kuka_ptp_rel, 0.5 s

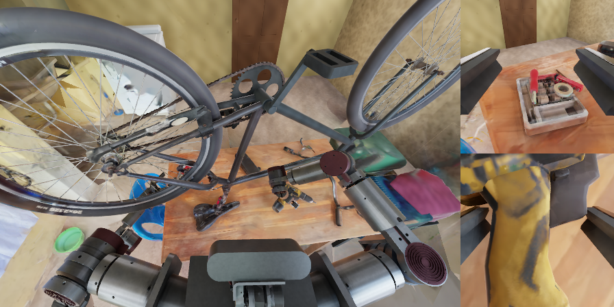R joints 12 98 -46 -73 100 68 143, 405 -301 42, 31 -38 -87, -77 -63 1, 78. L joints 104 76 -82 -103 17 4 -31, 493 374 153, 90 -41 -15, -41 -91 0, 66. Camera -60 46 1019, 64 -1 -77, -1 -100 1

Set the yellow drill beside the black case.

R: PTP_REL {A1 1.04, A2 -0.24, A3 1.52, A4 -4.77, A5 -7.03, A6 -3.07, A7 -5.17}
R: GRIP(59.4)
L: GRIP(66.2)
